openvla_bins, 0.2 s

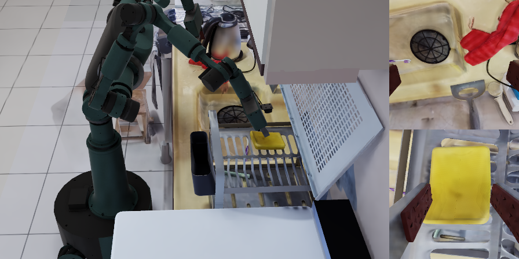R 223 -6 1567, 44 64 62, 15 63 -76, 47. L 28 -373 2065, 30 75 59, 13 -65 75, 86. Base. Head 20 49. Camera 1270, 0 -77 -64

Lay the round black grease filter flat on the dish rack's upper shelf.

132 122 134 128 129 124 134 128 128 128 128 128 128 255 128 128 128 128 128
